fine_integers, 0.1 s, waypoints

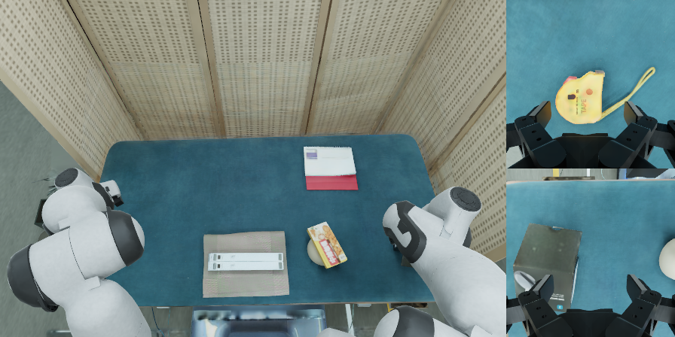R 345 -487 183, 0 0 -100, -1 100 0, 85. L 470 537 71, 0 -1 -100, -85 -53 1, 85. Camera 50 -13 1170, 50 2 -87, 0 -100 -2
34480,-48692,18320,146,-31376,-15,8459,46978,53665,7073,27350,-15258,84,8484

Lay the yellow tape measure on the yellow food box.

34475,-48688,18321,129,-31364,14,8500,48007,54565,6478,26669,-16558,6,8467
